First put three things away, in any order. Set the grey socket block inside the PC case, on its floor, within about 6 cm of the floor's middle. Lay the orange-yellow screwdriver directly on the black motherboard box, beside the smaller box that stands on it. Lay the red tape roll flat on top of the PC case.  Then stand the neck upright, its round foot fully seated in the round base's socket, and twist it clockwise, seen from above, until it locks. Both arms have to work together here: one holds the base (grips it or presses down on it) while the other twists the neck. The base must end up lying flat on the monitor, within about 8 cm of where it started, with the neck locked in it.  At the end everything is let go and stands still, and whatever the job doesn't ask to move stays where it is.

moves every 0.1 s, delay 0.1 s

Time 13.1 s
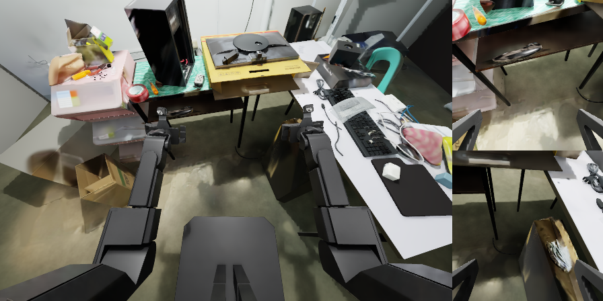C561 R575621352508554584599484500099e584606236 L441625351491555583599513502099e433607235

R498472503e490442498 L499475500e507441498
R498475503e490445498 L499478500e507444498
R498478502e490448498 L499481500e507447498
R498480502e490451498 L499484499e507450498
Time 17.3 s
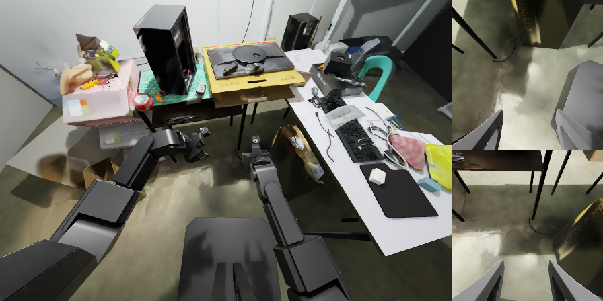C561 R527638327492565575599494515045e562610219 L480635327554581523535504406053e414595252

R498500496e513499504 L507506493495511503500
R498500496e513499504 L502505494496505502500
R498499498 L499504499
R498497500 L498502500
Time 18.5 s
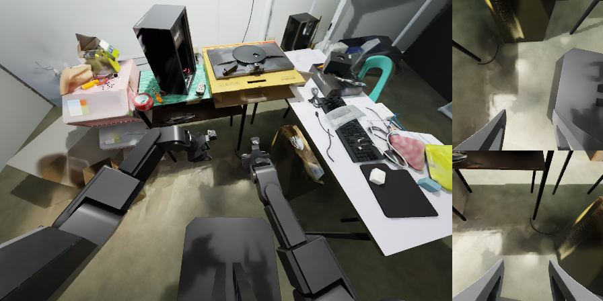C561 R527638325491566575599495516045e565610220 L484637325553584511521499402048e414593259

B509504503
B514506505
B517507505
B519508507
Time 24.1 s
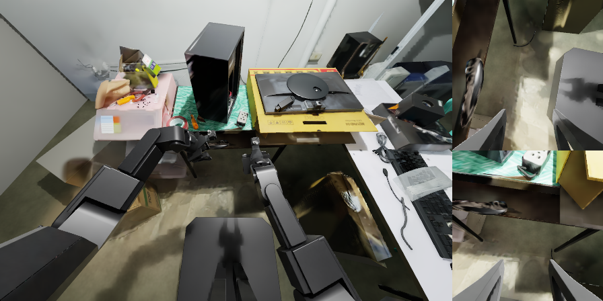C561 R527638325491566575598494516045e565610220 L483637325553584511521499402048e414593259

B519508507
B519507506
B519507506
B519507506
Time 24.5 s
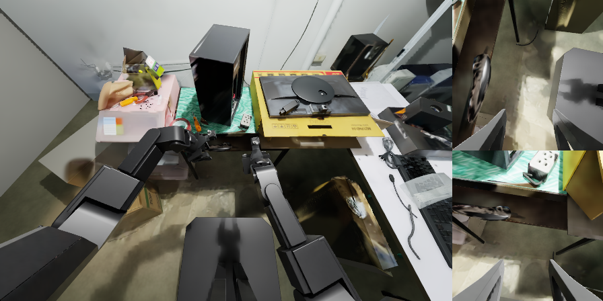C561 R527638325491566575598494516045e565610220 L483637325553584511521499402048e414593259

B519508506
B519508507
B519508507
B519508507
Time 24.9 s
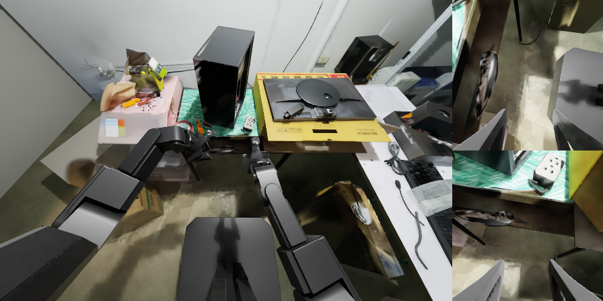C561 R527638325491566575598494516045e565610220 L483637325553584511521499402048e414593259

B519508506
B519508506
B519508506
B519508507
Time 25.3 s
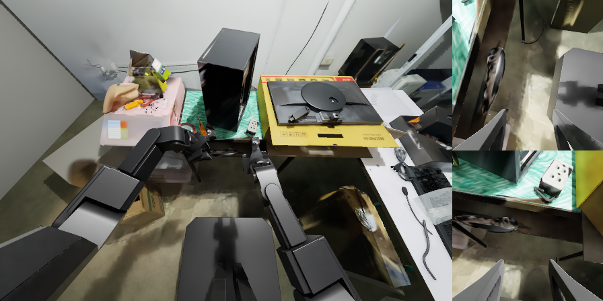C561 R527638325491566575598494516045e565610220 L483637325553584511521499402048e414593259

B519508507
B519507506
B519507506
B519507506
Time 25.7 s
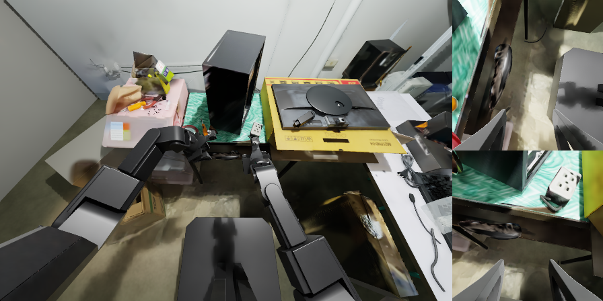C561 R527638325491566575598494516045e565610220 L483637325553584511521499402048e414593259

B519508506
B519508507
B519508507
B519508507
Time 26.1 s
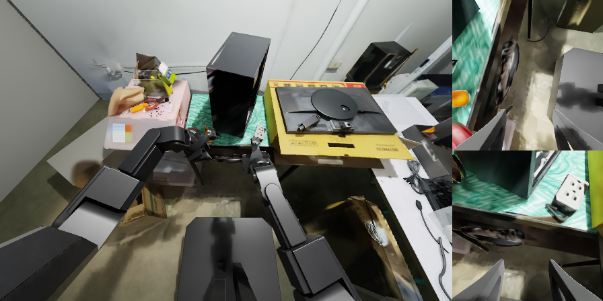C561 R527638325491566575598494516045e565610220 L483637325553584511521499402048e414593259

B519508506
B519508506
B519508506
B519508506
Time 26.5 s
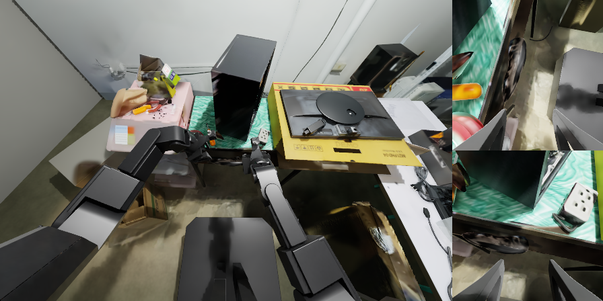C561 R527638325491566575598494516045e565610220 L483637325553584511521499402048e414593259

B519507507
B519507507
B519507507
B519508506
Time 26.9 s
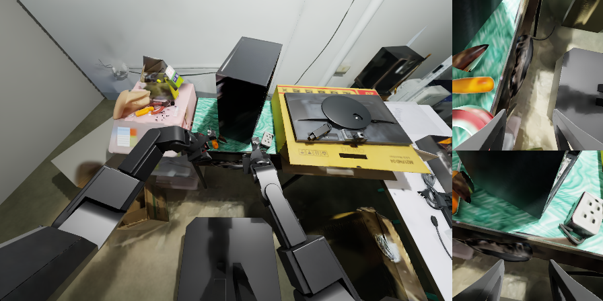C561 R527638325491566575598494516045e565610220 L483637325553584511521499402048e414593259

B519508506
B519508506
B519508506
B519508507
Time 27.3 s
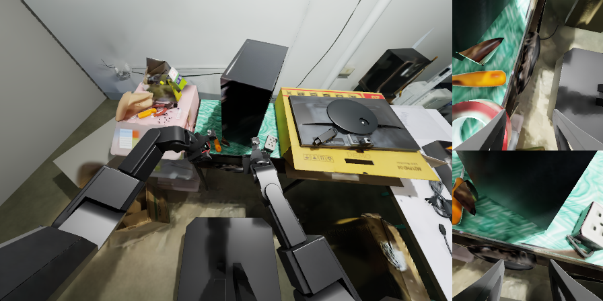C561 R527638325491566575598494516045e565610220 L483637325553584511521499402048e414593259

B519508507
B519507507
B519507506
B519507506
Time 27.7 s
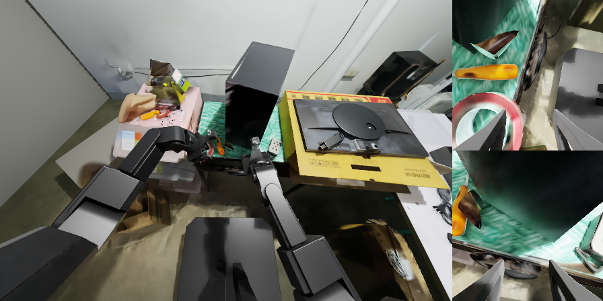C561 R527638325491566575598494516045e565610220 L483637325553584511521499402048e414593259

B519508506
B519508507
B515506505
B510504503
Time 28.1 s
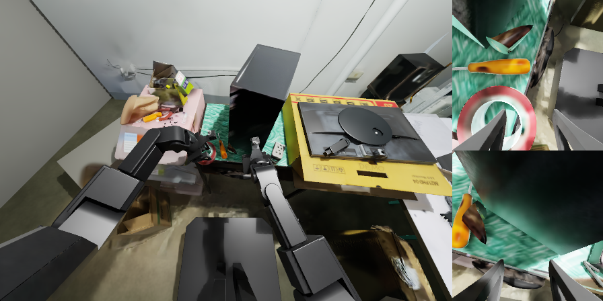C561 R527638325491566575598494516045e565610219 L483637325553584511521499402048e414593259

B506502501
hold
hold
hold
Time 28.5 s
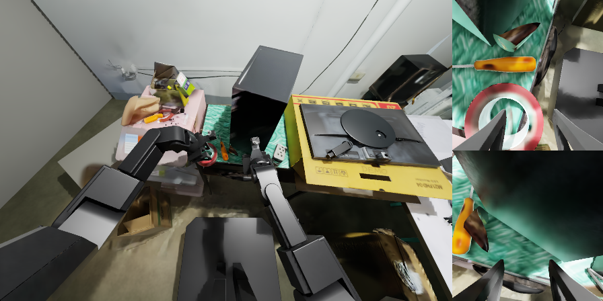C561 R527638325491566575598494516045e565610220 L483637325553584511521499402048e414593259

hold
L496505497
L491512494501500501500
L490520492
L493523489
L499526491497500501500
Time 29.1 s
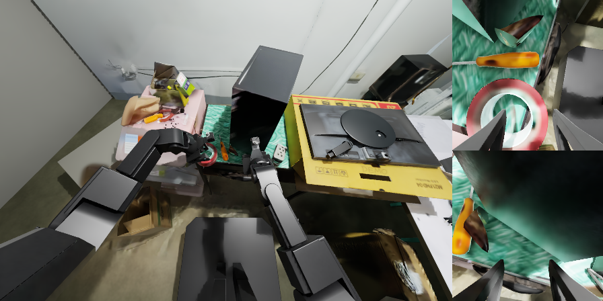C561 R527638325491566575598494516045e565610220 L482640325553584513520503402048e413593258

L502526494
L506523495
L510520495
L511512495498501499460
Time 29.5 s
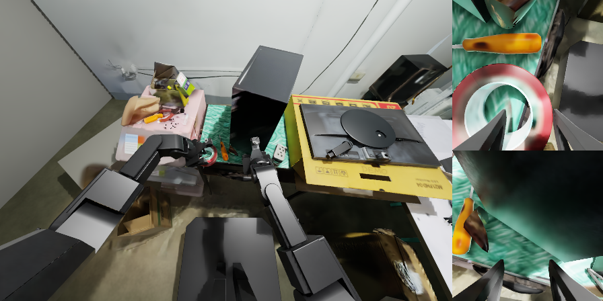C561 R527638325491566575598494516045e565610220 L479648324551585513521502402048e413593258

L510506495498501499460
L508503496499501499467
L507504496499500500475
L507504495499500500475
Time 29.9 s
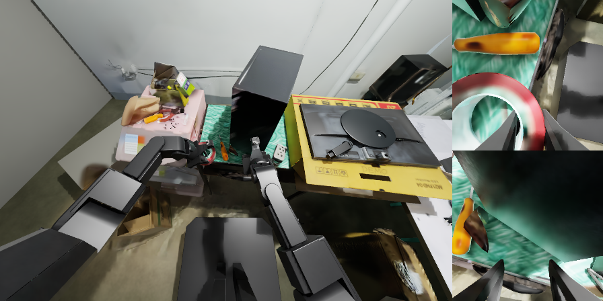C561 R527638325491566575598494516045e565610220 L480650324552585512521501402026e414593258

L508503496499501499475
L507502497
L505502497
L505503497
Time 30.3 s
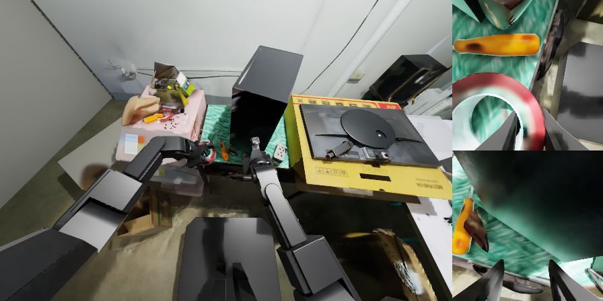C561 R527638325491566575598494516045e565610220 L481650324552584512521501402026e414594258

L504502498
L504502498
L504502497
L503502498
L501502498
L501502498
L500502498
L501502498
L500502498
L500502498
L500502498
L500502498
L500502498
L500502498
R495500498503500499500 L500494498
R489501496506499499500 L500486498
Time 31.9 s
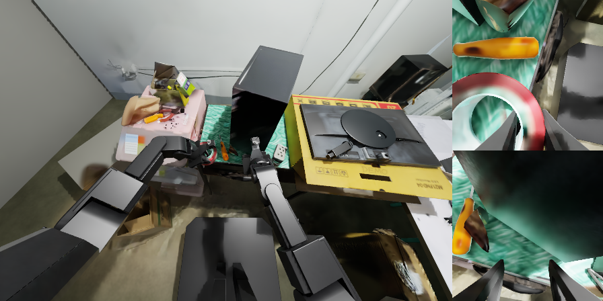C561 R527638326491565576599494516045e565610219 L482650324552584512521501402026e415594258

R477507490509498498500 L500466502
R467511484510497498500 L499448508503500498490
R465519482499496500500e492500498 L495432523506502498490
R472519486491497500500e497501509 L488426532506502498490
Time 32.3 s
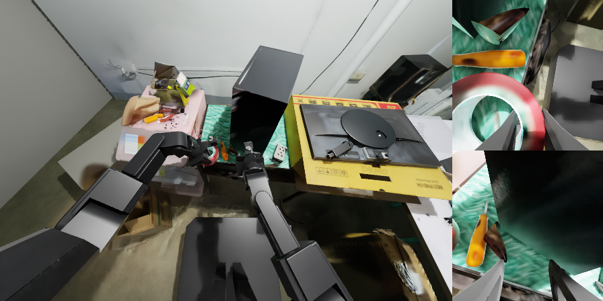C561 R519636324491552585598490516045e562610217 L484640321553585505519494402026e414593260

R477512496483497502500 L483419544508502499490
R480509504475498503500 L484420540507502500490
R480500513482499503500 L487425534506503500490
R480498514488499503500e492500534 L489427531506504500490e475447538
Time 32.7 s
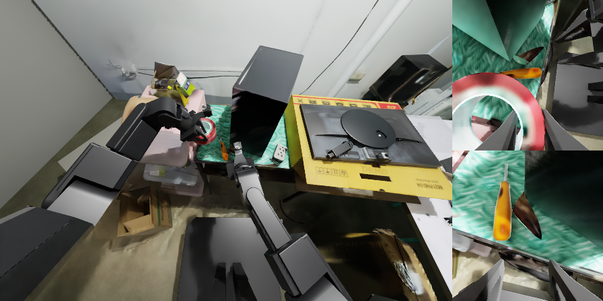C561 R510641321487573567598498521045e559610223 L482613333556582505515495401026e410583272

R482508513496499501500e499499530 L491427533507501500490e477443538
R481510521507497498500 L490428533507500502490
R484514514505497498500 L502430529507499499490
R487514509503498499500 L510433529508498498490e499455529
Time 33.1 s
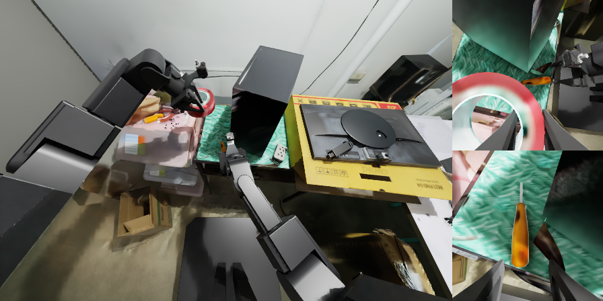C561 R503640327484573567597501522045e556610233 L481590344557582506513499401026e405567285

R489507505e503498515 L521433529509497497490e504454530
R493504502e507498515 L522433529510496500490
R498502502500498498500 L532441525509495498490
R505506501 L541450521507495498490
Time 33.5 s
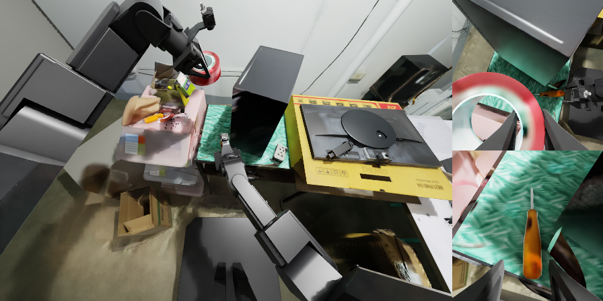C561 R499642330482570569597501524045e556610237 L489564357557580519520508402026e409550298

R502506500 L548462515504495498490e526468526
R502506500e510498510 L550469513502494499490e527464525
R502504500e511498512 L551485507499494503490
R503501502501498497500 L561497504497493502490
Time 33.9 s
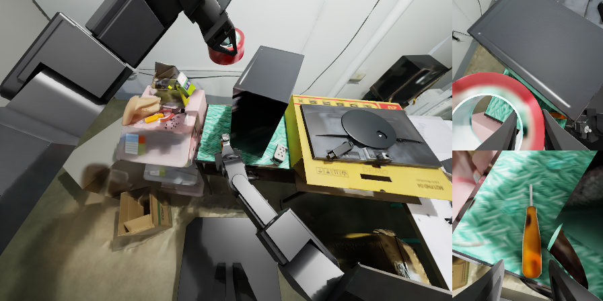C561 R499643329483571568597501524045e558610239 L508554364555579526531510405025e422541308

L568507498494494502490
L568506497493493501490e556485517
L554502501495494501490e545480513
R498499500e507498509 L539500502497496503490
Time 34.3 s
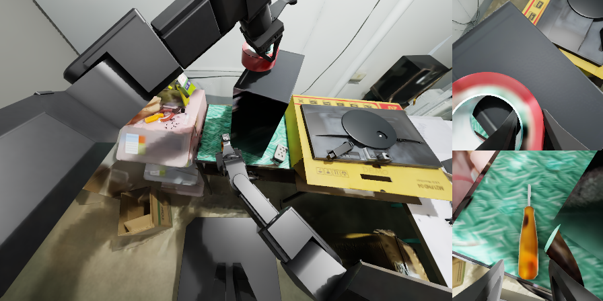C561 R500644330483571568597500524045e559609240 L535559363550583524541502409025e443540315

Re508497510 L521503504498496500490
R502499502 L509506503
R503501499 L499508503e497494501
R501501498 L497509502e494493501
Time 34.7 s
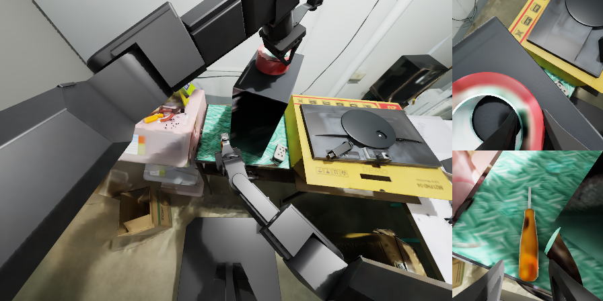C561 R499643330483570569597499525045e561609242 L545562363548584523544500410025e453536317

R501501498 L494506501
Re505498505 L491503502
Re504498505 L491503502
R499497502 L491503502
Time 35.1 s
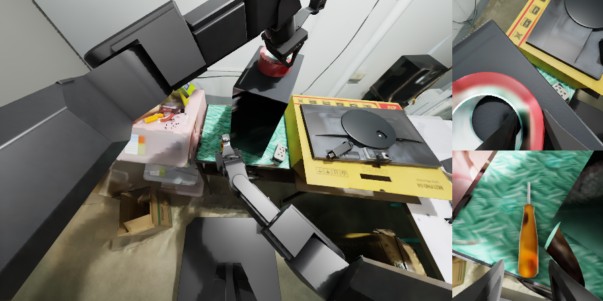C561 R500644329483571568597500524045e562609243 L547563363549584524543501410025e454535317

R498495504 L491503502
R499497502 L491503502
R499498501 L491503502
R498499500 L491503502
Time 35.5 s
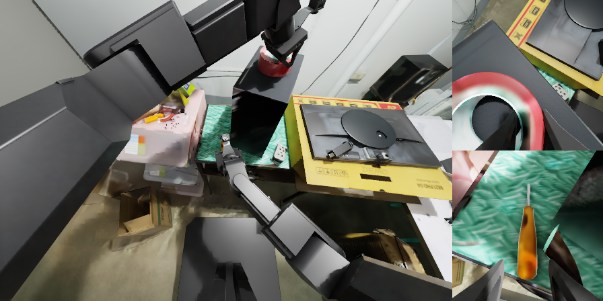C561 R500644330483571568597499525045e562609243 L546563363549584524543500410025e453535317

R498499500 L492503502
L495503501
L496503501
L496503500
L496503500
L497503500
L498503500
L497503500
L498503500
L498502500
L498502500
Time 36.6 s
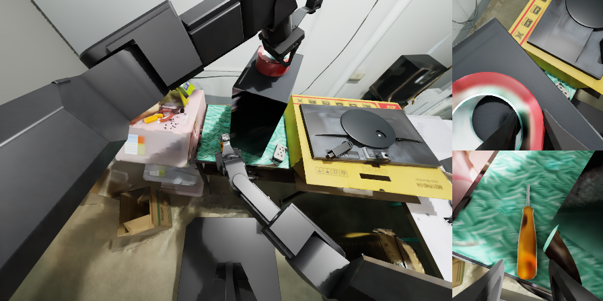C561 R500644330483571568597499525045e562609244 L545563364549584524544501410025e452535317

L498502500
L498502500
L498503500
L498502500
L498502500
R499503504 L498503500499499501522
R498508508500501500500 L498503500499499501522
R497514512500502500500 L499502500500500500520
R494519513 L503497500
R497520511499502500500 L502489499e499487502
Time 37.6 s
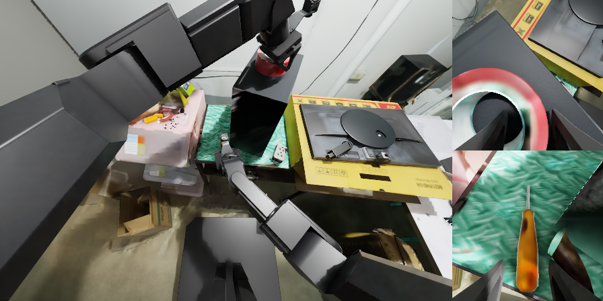C561 R498648333483570569597499524045e561608246 L544564364548585524545501410046e451535317

R501519508 L500482498e497482503
R502517504e499497511 L499474496
R501514503e501496511 L503464492
R500506504500499498460 L517462482503502499500
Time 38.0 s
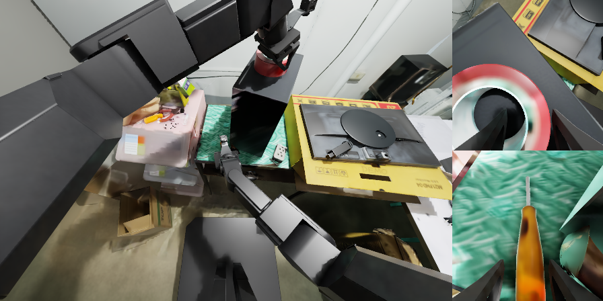C561 R497654336484571569598501522045e558608250 L542563363546586522546498411046e450532317

R503504501499500499460 L526467474504502498500
R502502499500500500470 L538472463504504497500e517482503
R502502499500500500474 L548473452504506497500e525479503
R502502498499501500474 L540476459505507500500
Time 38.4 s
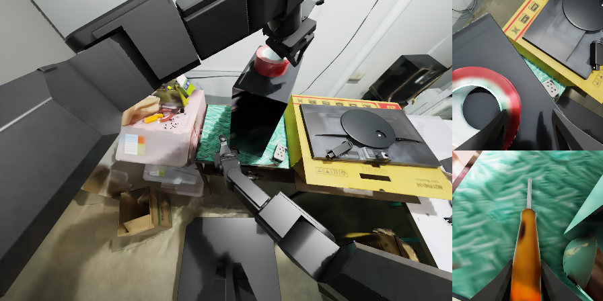C561 R497655337484571569597500522026e558607252 L547557356545586523550497414046e452529318

R503502499499501499474e506498506 L530480469504507499500
R502501499e505498506 L516486485503504499500
R502502499 L511487492503503499500e505486501
R503502499 L510487493503503499500e505486501
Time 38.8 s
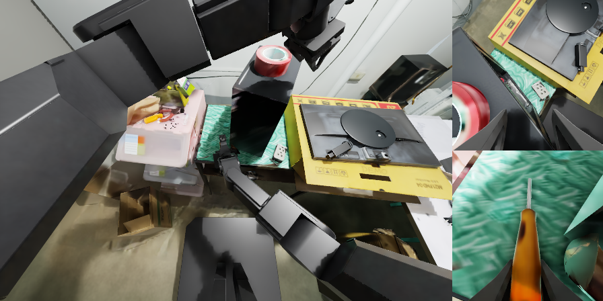C561 R497655337484571569598500522026e559607253 L554555348546586523547498412046e457526318

R503501499 L508485495503502499500
R503501499 L508486495503502498500
R503501500 L508486494503503499500
R503501500 L507488495502502499500
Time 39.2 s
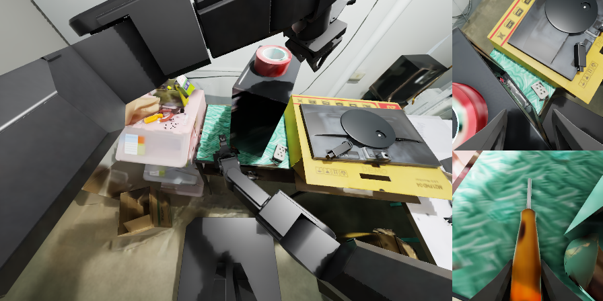C561 R497655337484571569598500522026e559607253 L555554347546586523546499411046e457525318

R502501499 L507491496
R502502499 L504497496
R502501500 L502498498
R502501500
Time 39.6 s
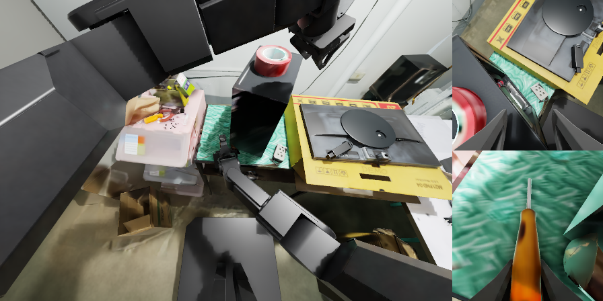C561 R497655337485571569598500522026e559607253 L556552346547585524545500411046e458523318

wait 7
R500492500 L493500498501499500500
R500485500 L487500494501497499500
R499470498 L469501486503494499508
R495458495503499502490 L450504484504491499508e452500497
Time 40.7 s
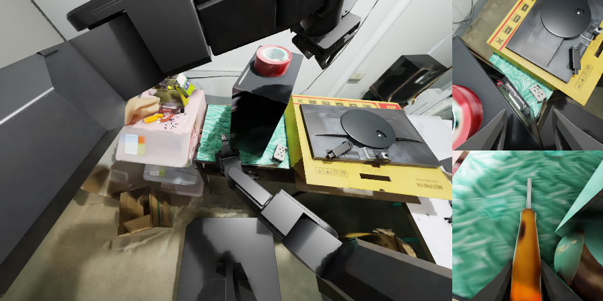C561 R500655336488574567598497521026e560607253 L555550343548584527548501412048e455523318

R491455482505500504490 L439509476504490498512e442501493
R489460468505501505490 L435513469504490500508
R492467448504501504490 L440516466505491500511
R498467440504502503490e512507458 L442524467503491500508
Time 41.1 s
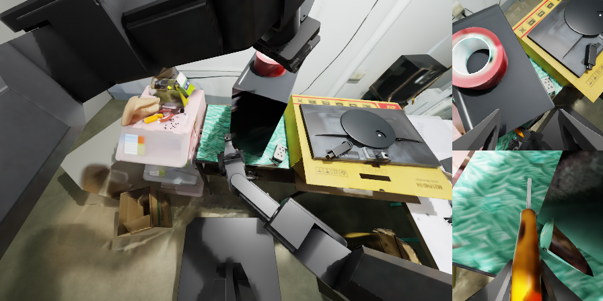C561 R504645328493573568598494516026e565608247 L533549337545578543565504424062e437524316

R502464440503503504490e512504456 L443538470501491500505
R504461445504503504490 L443541475501489499500
R512461453504505506490 L445551477499488500500e462522480
R519463458504506506490 L448554479500489500500e465527478
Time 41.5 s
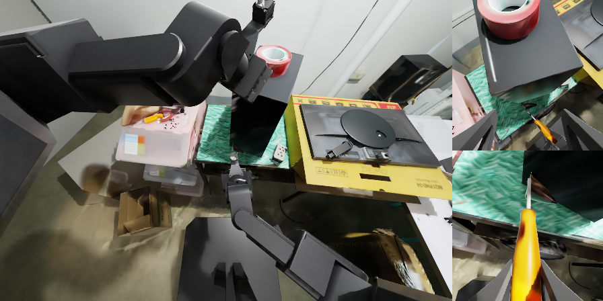C561 R511637305500571570599491509026e572609230 L511559330540573555578505437067e421531310

R532462469505509505490 L448557480500489501500
R536462475504509506490 L447562479497487500500
R545461486505511506490 L449563479497487500500
R555460494506513506490 L451561479498488500500
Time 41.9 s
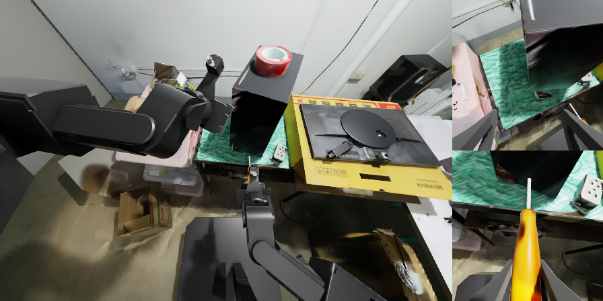C561 R526628291507570571600492498026e581606216 L493577325532569565588505452067e408543299

R559460497506513506490 L451563478498488501500e466548446
R559462497506513506490e530483476 L451563478497487501500e467547439
R558465499505513506490e527483479 L450566480496485500500
R558466501504514506490 L448563486499485501500
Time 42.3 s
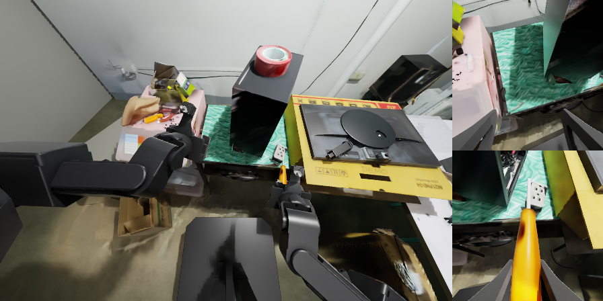C561 R551618289518567572598495480026e595600209 L478598318525566571594501466067e397561280

R558466507505514505490 L448563485499486502500
R557468511506514504490 L447565482498486502500
R554472515505514504490 L450559483498487502500
R554473519504514503490 L452555484498488503500
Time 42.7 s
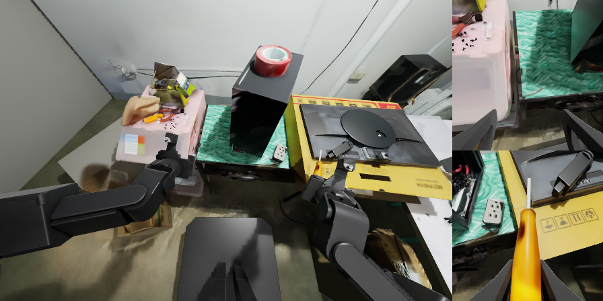C561 R576611291530567567592498460026e608592208 L463619313516563576598497482067e390571259

R554473526505514503490 L463540489499491504500
R554474532505514502490 L470529490498494504500e496504476
R554479535503514501490e510495522 L482516494498497502500e496501485
R554487537502515501490e505499525 L486511494498498503500
